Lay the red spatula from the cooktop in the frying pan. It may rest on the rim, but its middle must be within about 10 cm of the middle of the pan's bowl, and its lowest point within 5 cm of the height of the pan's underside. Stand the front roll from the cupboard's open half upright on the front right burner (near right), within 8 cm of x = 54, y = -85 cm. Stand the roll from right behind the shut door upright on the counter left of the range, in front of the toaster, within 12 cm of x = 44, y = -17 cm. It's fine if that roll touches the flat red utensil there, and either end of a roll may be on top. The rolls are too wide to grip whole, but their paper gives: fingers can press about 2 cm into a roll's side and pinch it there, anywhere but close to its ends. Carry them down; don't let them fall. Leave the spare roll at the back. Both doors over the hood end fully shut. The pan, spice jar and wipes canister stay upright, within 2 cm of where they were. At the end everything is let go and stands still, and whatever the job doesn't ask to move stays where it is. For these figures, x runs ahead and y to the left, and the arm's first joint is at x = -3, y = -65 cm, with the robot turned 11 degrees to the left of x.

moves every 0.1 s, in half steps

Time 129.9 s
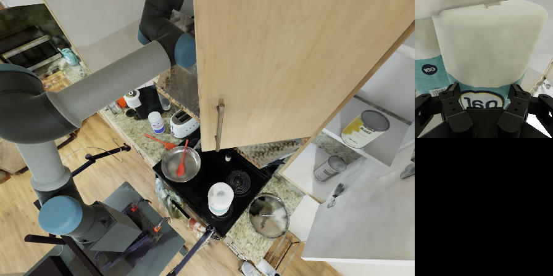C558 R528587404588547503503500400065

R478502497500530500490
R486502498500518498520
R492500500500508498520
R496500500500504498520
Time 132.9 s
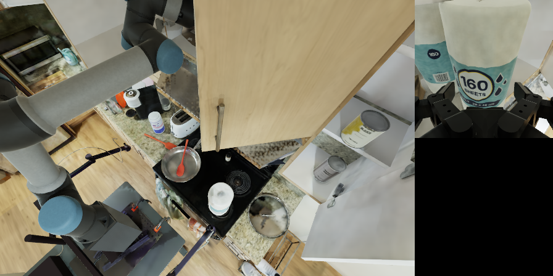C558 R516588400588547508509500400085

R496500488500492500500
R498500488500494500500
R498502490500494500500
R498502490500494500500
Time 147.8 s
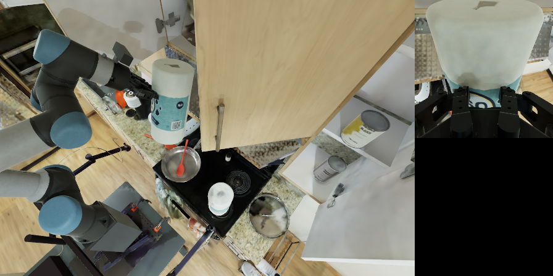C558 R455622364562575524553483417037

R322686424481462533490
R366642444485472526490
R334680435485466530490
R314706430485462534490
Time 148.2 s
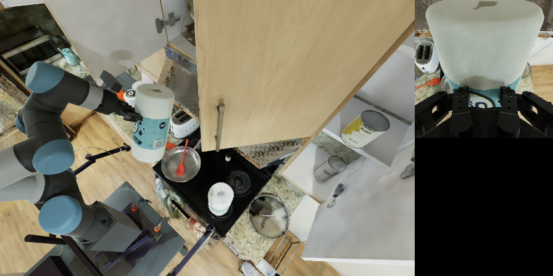C558 R437642356548584526566485426037

R348670443489468528490
R338684441489466530490
R348678447491468530490
R359668452493470528490
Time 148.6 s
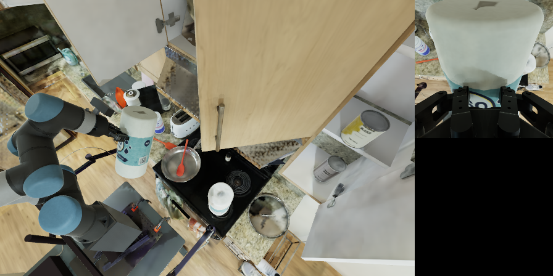C558 R419661350535589527576490436037

R385638462495476522490
R423596476497484516490
R452558487498490510490
R476530493500496504490
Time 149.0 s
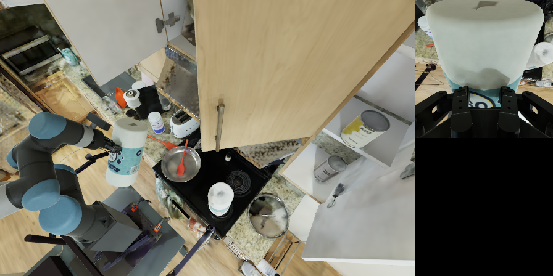C558 R406677345524593528582496443037

R488514496
R494508498
R496504500
hold
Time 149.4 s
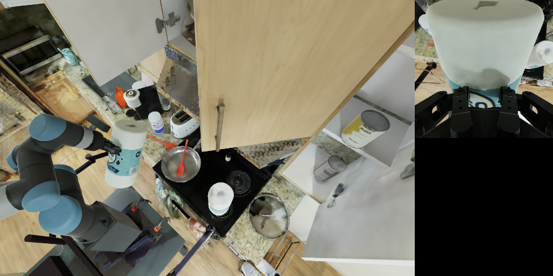C558 R405679345524593528583496444037

hold
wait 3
R502498504
R507500516502496502490
R515502532504492502490
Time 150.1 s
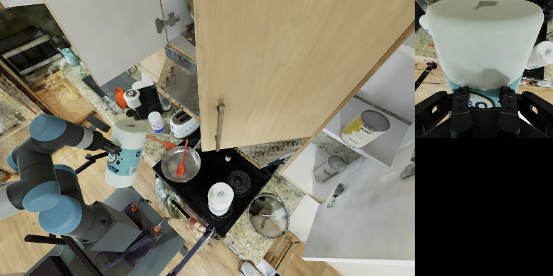C558 R405679345524593529583496444037

R524506557508488504490
R531512581510482504490
R537520603514478506490
R540532623516472506490
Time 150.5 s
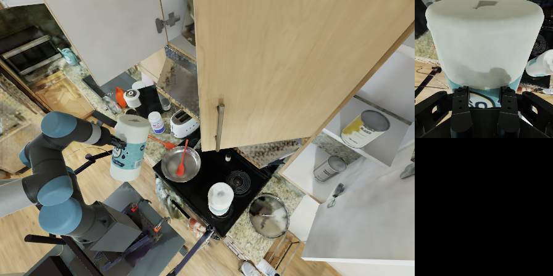C558 R408680354520592534586500449037

R538546641518468507490
R535560653520466509490
R527576661522464509490
R515592663524462509490
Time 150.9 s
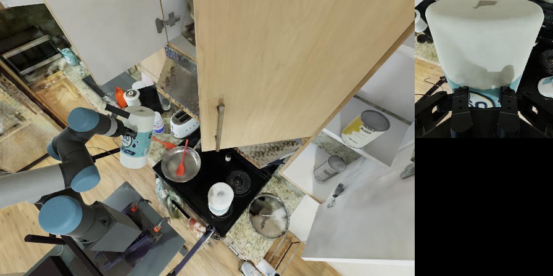C558 R413687371511589543592507462037

R501608660524462509490
R487620654524460511490
R473628643524462511490
R460634627524462511490
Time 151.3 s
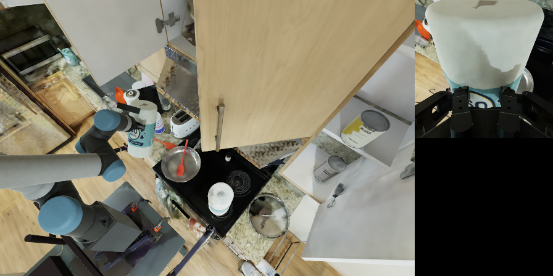C558 R412700390500585553597514478037

R449634610522464509490
R441628592522468509490
R440618574520470507490
R442604556516474506490
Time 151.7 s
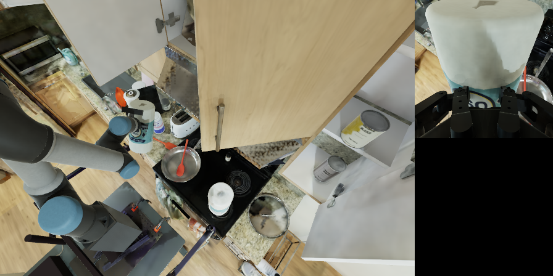C558 R405716402489580560598519493037

R449586540514480506490
R461564529510484504490
R473542517506490502490
R486524512504494502490
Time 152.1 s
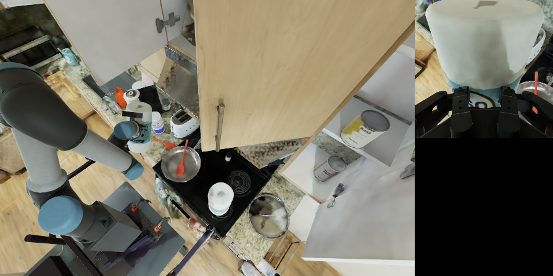C558 R400724405483576562598521501037

R494514506
R498506504
R500504502
hold
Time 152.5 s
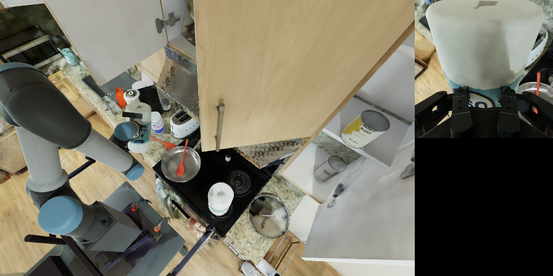C558 R399725406482576563598521502037

hold
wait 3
R504502504
R509510516502498498490
R521524535504496498490
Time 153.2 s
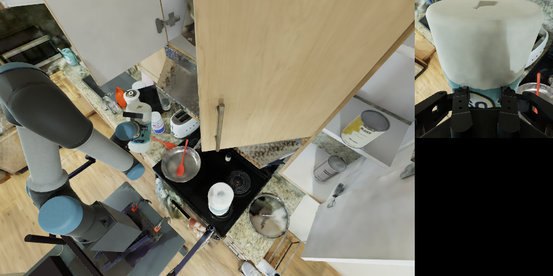C558 R400726407482576563598521502037

R530542557508492498490
R542564577512488498490
R547588596516486497490
R551614606520482497490
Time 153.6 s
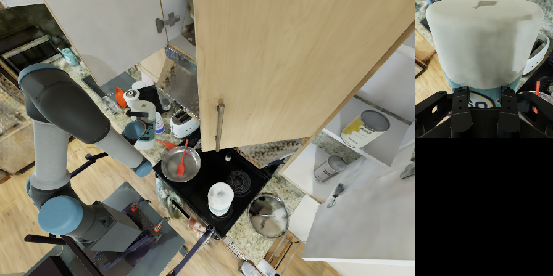C558 R404731414481574565598520506037

R551642612522480495490
R545670611526478495490
R535694603526476493490
R521716589528476493490
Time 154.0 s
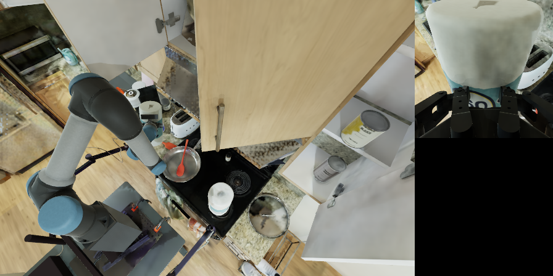C558 R411751429476567570597517517037

R504732570530476493490
R484744550530476493490
R467748527530476493490
R450744504528476493490
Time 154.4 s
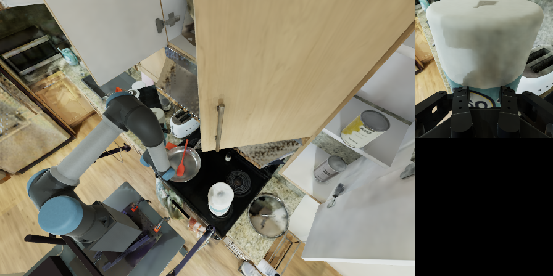C558 R411780436471558576595511529037

R436734486526476493490
R427716470524478493490
R423692460522480493490
R425664456520484495490
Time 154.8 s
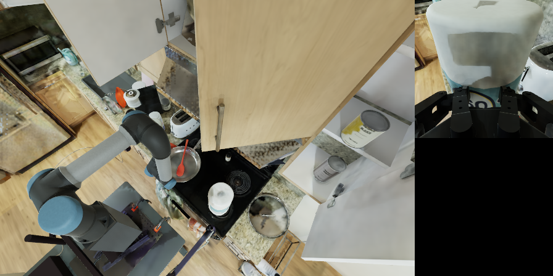C558 R404806434465551579592504538037

R433630458516488495490
R447594464512490496490
R463560475508494498490
R476534485
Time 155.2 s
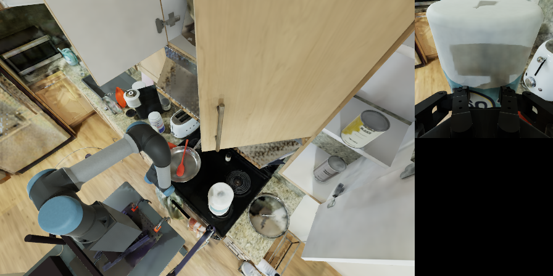C558 R398818430463548580591501542037

R486518492
R492508496
R496504498
hold
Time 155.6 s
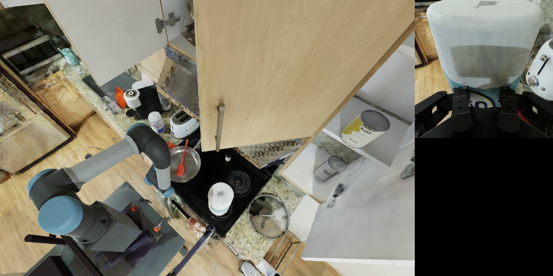C558 R396821429462547580590500543037

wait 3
R500506502
R500512502
R500518502502500502490
R500522500
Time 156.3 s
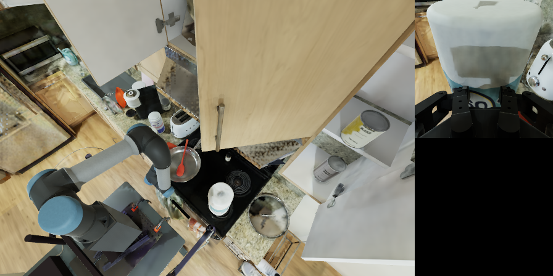C558 R396822429462546580590500543037

R500522500
R500522500
R502520500502500502490
R502518500
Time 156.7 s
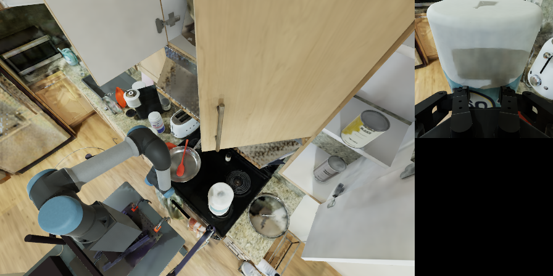C558 R395824429462545580590500543037

R502518500
R504516498
R504514498502502502490
R504514498
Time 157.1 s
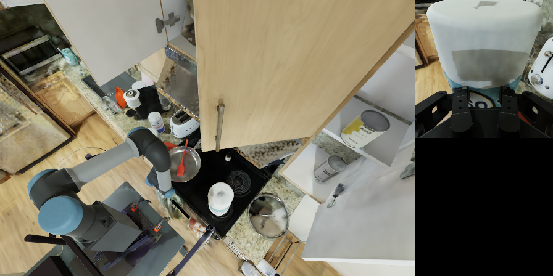C558 R395826429461545581590500543037

R504512498
R504510500
R504510500
R504510500
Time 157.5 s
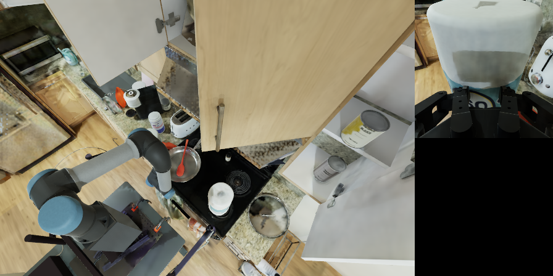C558 R395827429461544581590500543037

R504508500
R504508500
R502508500
R502510500502500502490
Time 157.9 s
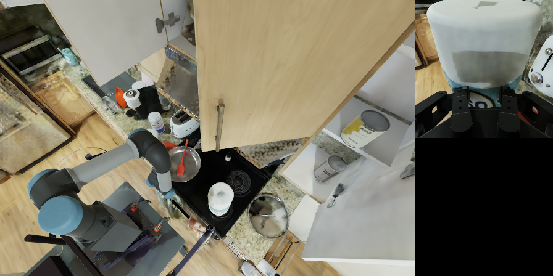C558 R395828429461544581590500543037

R502510498
R502510498
R504508498
R504506500
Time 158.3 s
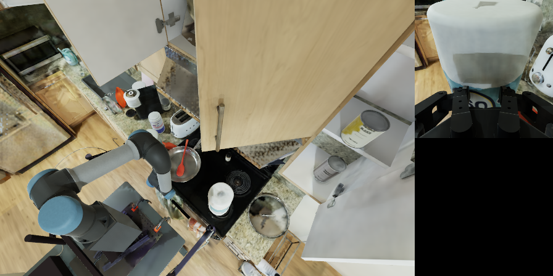C558 R395829429461543581590500543037

R504504500
R504504500500502500516
R504502500500502500516
R504502500500502500516
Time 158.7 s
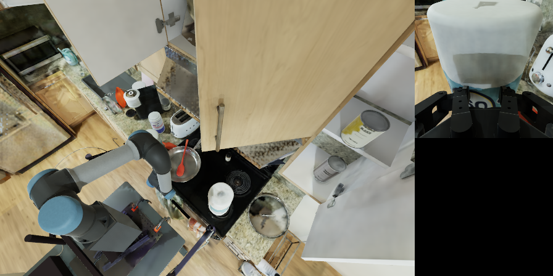C558 R396830429461543582590500543037

R502500500500500500516
R502500500500500500516
hold
hold
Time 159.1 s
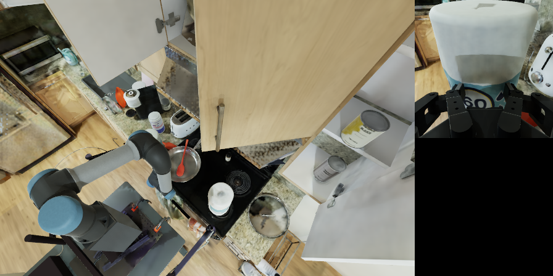C558 R396830429461543582590500543053

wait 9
R504498496498502502500
R512490488492506508500
R527480475481514517500
R541466457471522529500
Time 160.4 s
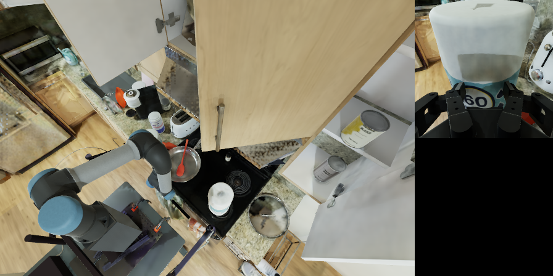C558 R397829427462544581591504541053

R550450436459532541500
R555434414450538550500
R551416392442546560500
R540398371436550566500
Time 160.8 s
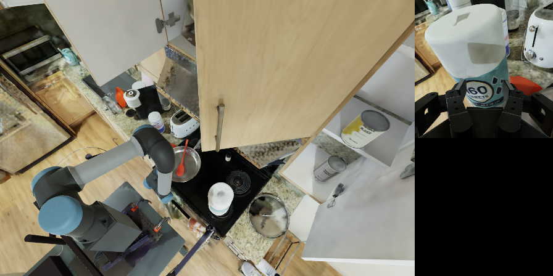C558 R402823420463551578593525527053

R523382355434554572500
R501368342432554574500
R479358337434554574500
R461354341438552572500
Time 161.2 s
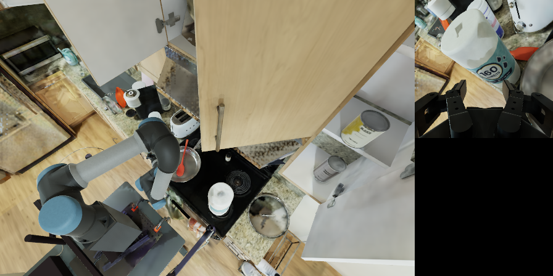C558 R404807400463562569581558492053

R447354350444548568500
R440364368450542560500
R441384392460534551500
R452412420471526537500
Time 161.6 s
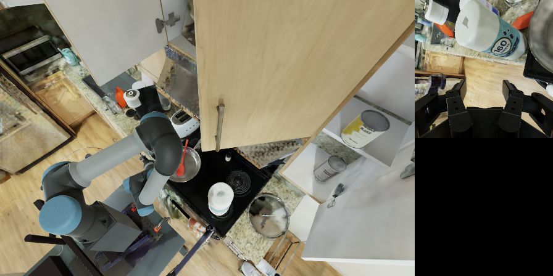C558 R398793385458565563562571467053

R468442449481516523500
R481466471488510514500
R492482486494506508500
R498492492
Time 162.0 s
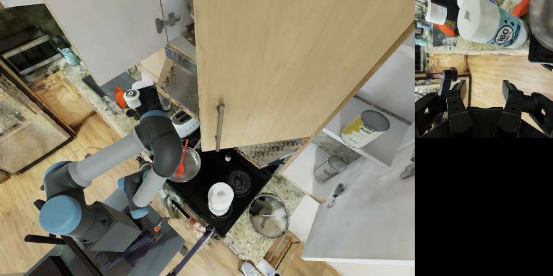C558 R394786379456566561552574458053

R500496496
hold
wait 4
R500500502498498498500
R502502506492496496500
